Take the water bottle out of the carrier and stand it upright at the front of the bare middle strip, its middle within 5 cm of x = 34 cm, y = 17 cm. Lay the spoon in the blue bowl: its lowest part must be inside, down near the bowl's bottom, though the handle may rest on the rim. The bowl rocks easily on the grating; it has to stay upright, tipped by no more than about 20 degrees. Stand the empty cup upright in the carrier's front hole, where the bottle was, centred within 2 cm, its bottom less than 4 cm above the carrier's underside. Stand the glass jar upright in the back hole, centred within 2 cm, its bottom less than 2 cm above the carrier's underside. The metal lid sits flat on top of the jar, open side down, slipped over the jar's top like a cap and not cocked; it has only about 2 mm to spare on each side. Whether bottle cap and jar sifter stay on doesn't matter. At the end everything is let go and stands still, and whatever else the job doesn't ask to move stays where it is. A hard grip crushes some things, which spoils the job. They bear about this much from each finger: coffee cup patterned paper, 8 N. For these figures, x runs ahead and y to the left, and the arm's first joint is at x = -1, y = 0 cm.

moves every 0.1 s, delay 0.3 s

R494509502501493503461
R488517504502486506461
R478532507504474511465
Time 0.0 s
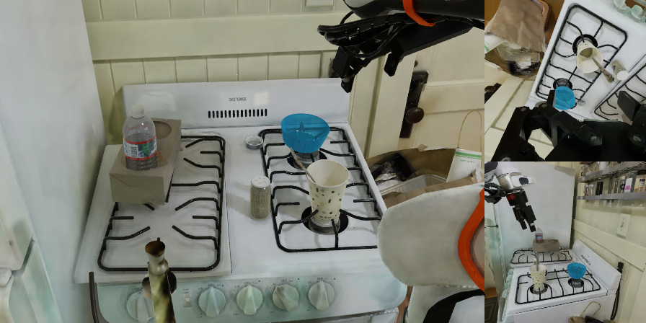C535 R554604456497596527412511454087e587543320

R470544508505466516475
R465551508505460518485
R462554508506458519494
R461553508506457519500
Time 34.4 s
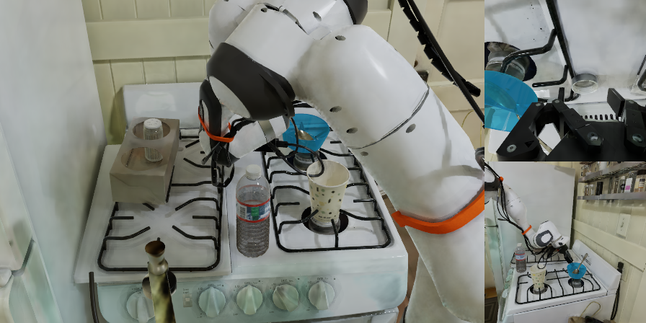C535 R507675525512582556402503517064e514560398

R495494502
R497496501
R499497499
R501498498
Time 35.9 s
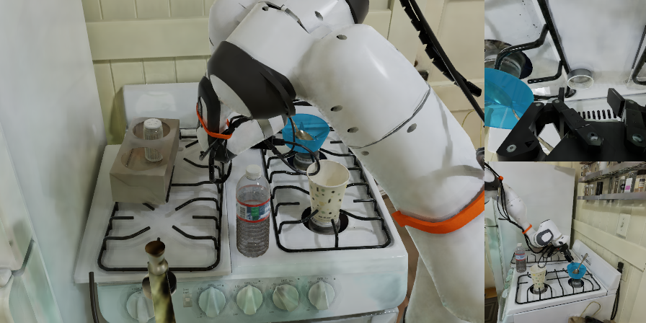C535 R505673526511582556402500519064e514559398

R502517511
R502522515
R502523518
R501523521
R499518519
R498514517502498500500
R497510514503498500500
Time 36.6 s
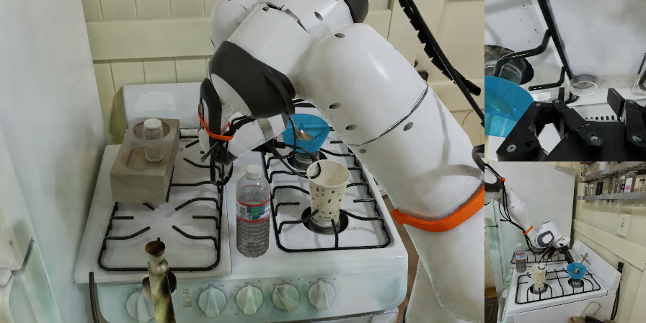C535 R506677527511583554402501520064e515560401

R497508512503498500500
R497507511503498500500
R497507511502498500500
R498507510
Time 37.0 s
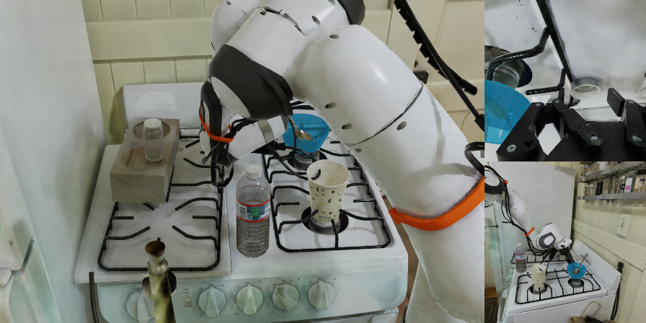C535 R507679528512583554402501520064e514562403

R500505508
R500503505
hold
R499499499
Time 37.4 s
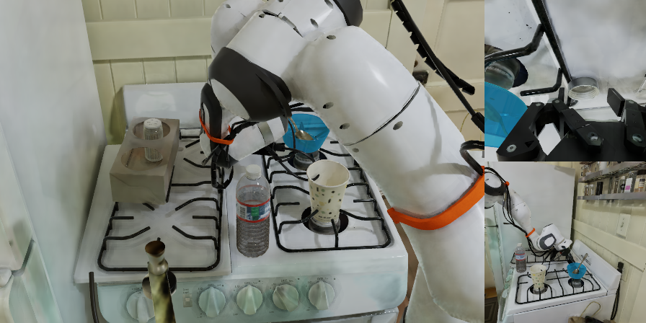C535 R506681530511583555402500519064e514564405

R499498498
R500498497
R500498497
R500498497
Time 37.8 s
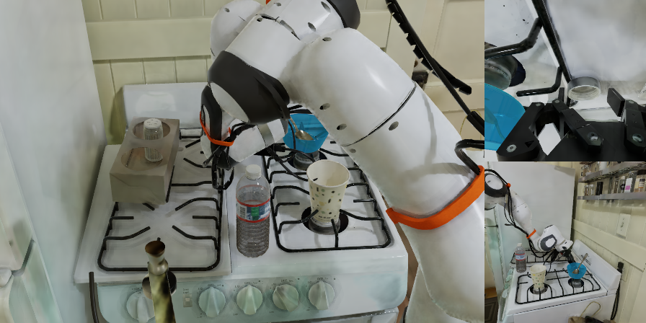C535 R506681532511582556402500518064e514565406

R500498497
R500499497
R500499497
R500499497
R500499497500500500460
R500499497500500500460
R500499497500500500460
R501499497500500500460
R502499498500500500460
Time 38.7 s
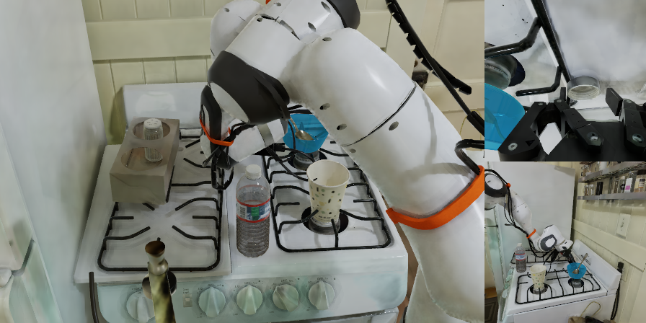C535 R506681532511582556402500518055e514565406

R502499499500500500460
R502486498500500500460
R501473498
R500463491497507502490
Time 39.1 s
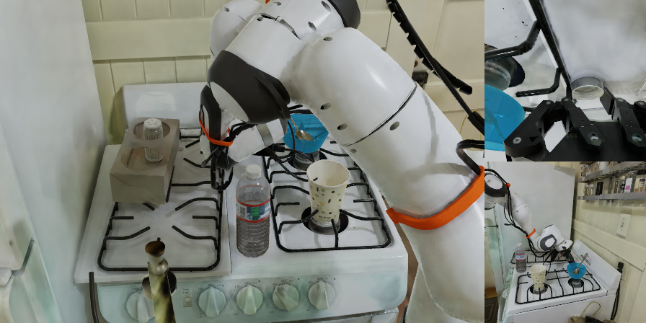C535 R506681531510582556402500518045e514565405

R500460483493514505490
R500470473487527511490
R499480466483537516490
R500489463481544518490
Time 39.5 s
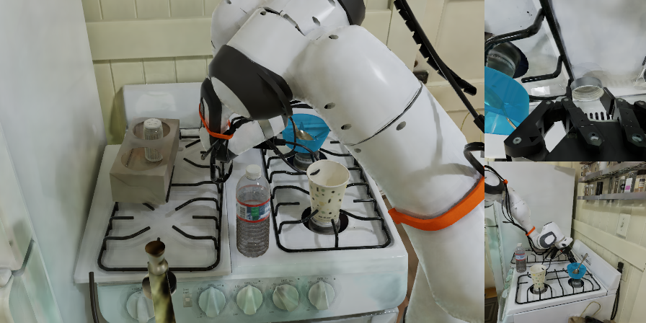C535 R506675531511582556402500520045e515562402

R499491465480547518490
R499492468480548519490
R498491470480548520490
R498492471479545524490
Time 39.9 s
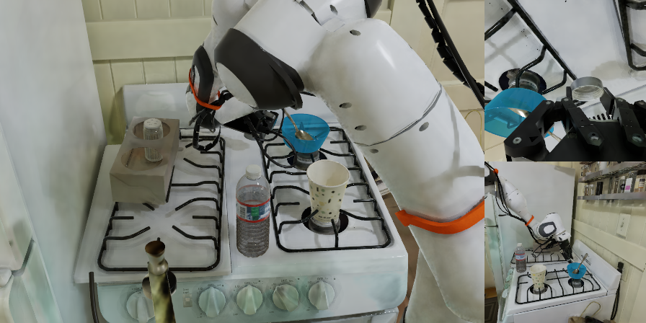C535 R507669520514592535415493552045e517555396

R499493471478542529490
R499495471479536536490
R498496470480530542490
R498497468483523547490
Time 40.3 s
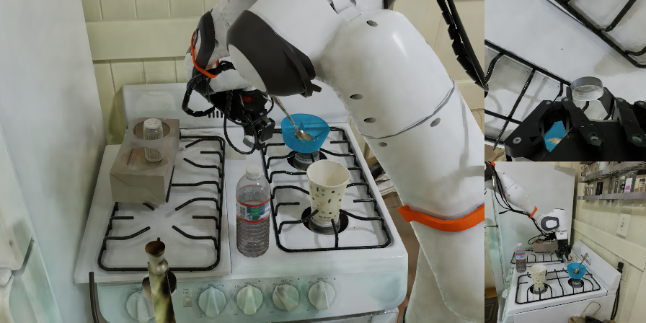C535 R507669509506599513444493582045e521551396

R498496467486518550490
R499496470489514547490
R500496474491511543490
R500507482494508532490
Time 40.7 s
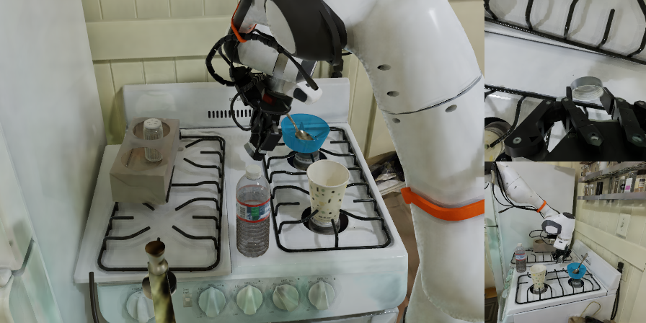C535 R506670500469595495475497597045e533545402

R500519489495506523490
R500525496496504512490
R500530501497502505490
R501528504497501501490
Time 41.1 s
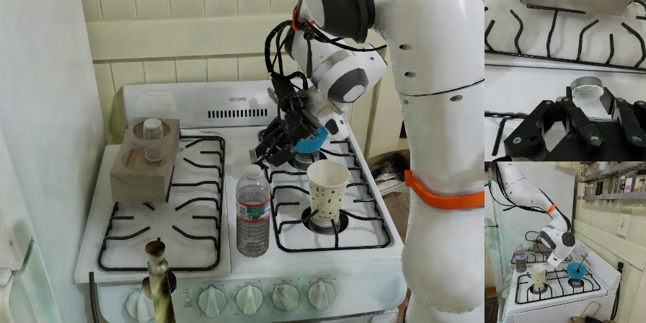C535 R506670490427568493489498599045e545543408

R501525506497501500490
R503518508497501500490
R505513510497501500490
R506511511497501500490
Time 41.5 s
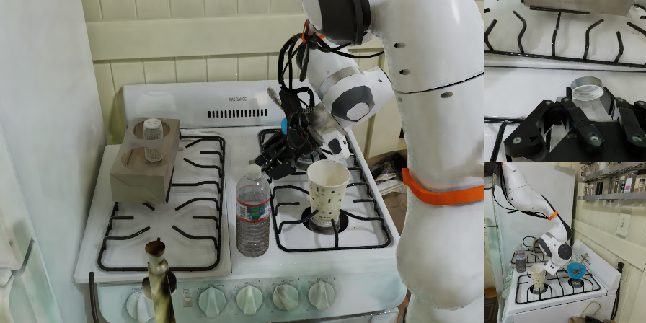C535 R505676487422562494491498600045e545545412

R505510510497502500490
R505510510497502500490
R505510509497501500490
R504510508497501500490
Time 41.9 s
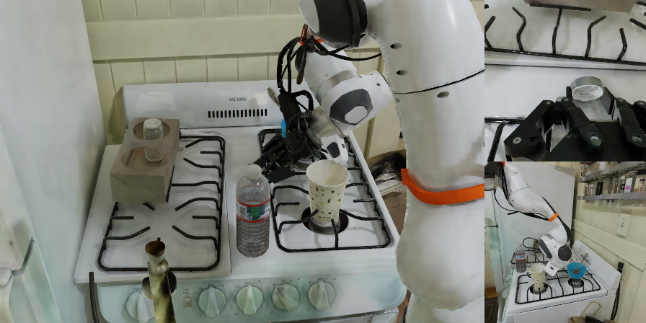C535 R504677487422562494491498600045e544546413

R503508506
R501504504
hold
hold
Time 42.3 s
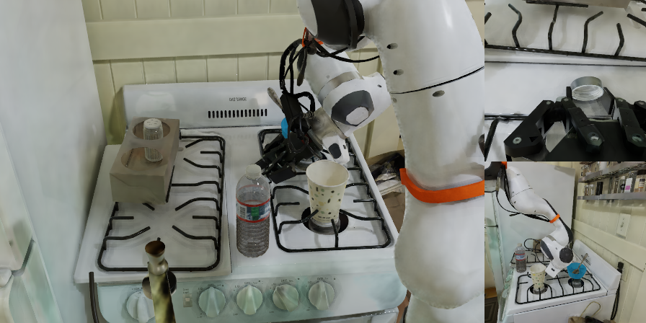C535 R506679489421561494491499600045e544548415

hold
R501500498
R501500498
R501500498
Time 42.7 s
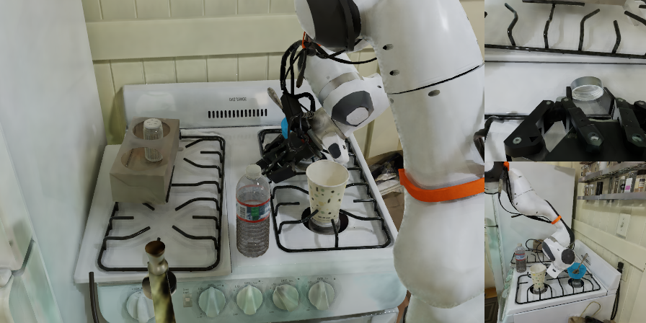C535 R505680490421561493492500600045e544549417

R501500498
R501500498
R501500498
R501500498
R501501498500500499520
R501501498500500499520
R501500498500500499520
R500499497500500500512
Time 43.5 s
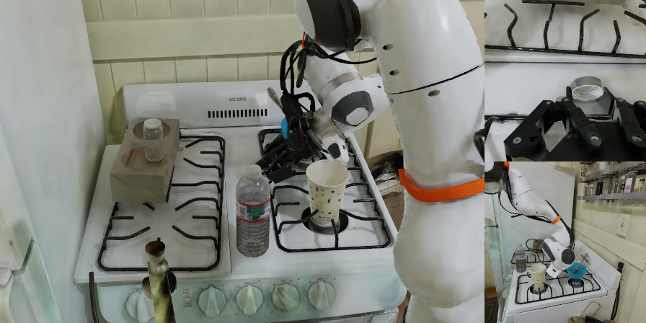C535 R505680490421561493492500600045e544549417

R499497498501499494500
R499496499501500487500
R498494499502500476500
R495490498502500468500
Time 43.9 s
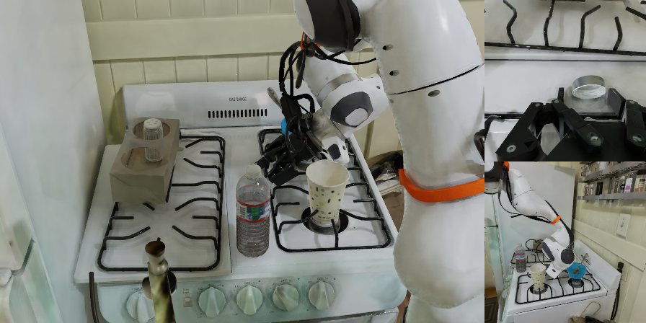C535 R506681490422563494492500600065e543549416

R495489497503500462500
R495488497504500461500
R497491497504500460500
R501495498504501460500
